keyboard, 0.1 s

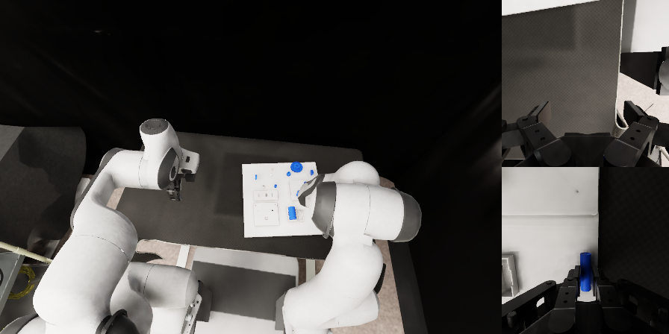R 354 1123 458, 0 100 0, 100 0 5, 13. L -233 840 432, 1 100 -2, -9 -2 -100, 85. Camera 1156, 1 85 53, 100 -2 0

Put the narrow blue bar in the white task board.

R> a10 r9 s2 k1 x13
